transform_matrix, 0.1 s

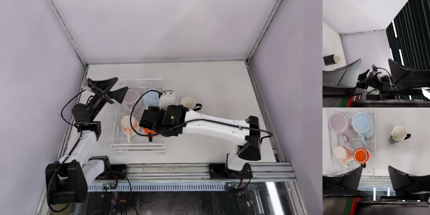R 173 3 238, 70 3 -71, 3 -100 -1, 87. L 286 191 362, 74 -59 32, -22 24 95, 87. Camera -180 -4 953, 51 3 -86, 0 -100 -4
right matrix: 0.713 0.034 0.700 0.173 0.016 -0.999 0.032 0.003 0.701 -0.011 -0.713 0.238; gripper: 0.087
left matrix: 0.634 -0.219 0.742 0.286 0.772 0.239 -0.589 0.191 -0.048 0.946 0.320 0.362; gripper: 0.087

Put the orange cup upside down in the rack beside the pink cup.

right matrix: 0.702 0.039 0.711 0.173 0.043 -0.999 0.013 -0.009 0.711 0.021 -0.703 0.244; gripper: 0.088
left matrix: 0.634 -0.220 0.741 0.286 0.772 0.238 -0.589 0.191 -0.047 0.946 0.321 0.362; gripper: 0.088
